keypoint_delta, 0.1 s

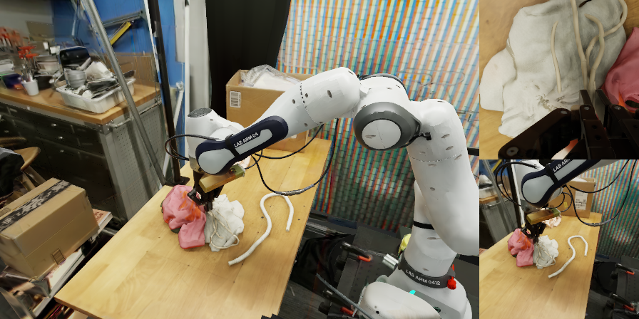R -107 690 792, -2 100 0, -80 -1 -59, 7. Camera 784, 0 54 84, 100 0 0

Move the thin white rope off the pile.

R511428505500500497510500504
